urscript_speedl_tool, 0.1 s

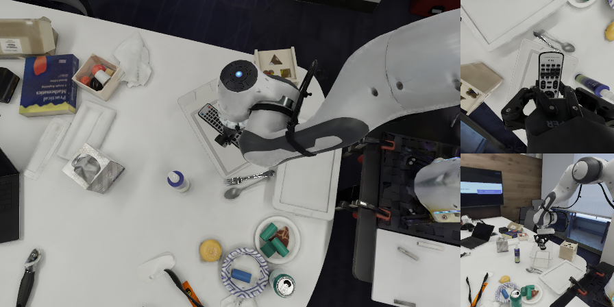R 11 799 277, 0 100 0, -65 0 -76, 50. Camera 992, 0 96 26, 100 0 0

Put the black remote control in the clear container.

speedl(in_tool([-0.055, -0.040, 0.159, -0.01, -0.01, 0.10]), a=5)
rq_move(225)
